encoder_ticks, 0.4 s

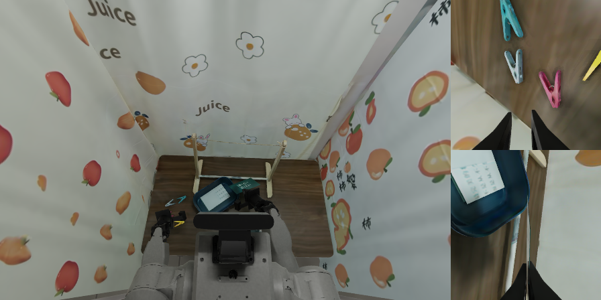R joints 22 -10 12 128 71 5 54, 425 -69 160, 66 46 -59, 62 10 77, 2. L joints -40 15 9 -133 -74 19 58, 317 336 93, 56 15 -82, -79 -22 -58, 18. Camera 45 13 1304, 47 2 -88, 2 -100 -1
2296,1930,2184,3507,2854,2103,2657,2,1592,2216,2151,536,1204,2260,2708,18

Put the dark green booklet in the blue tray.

2188,1901,2311,3483,2870,2012,2714,0,1592,2216,2151,536,1204,2260,2708,19
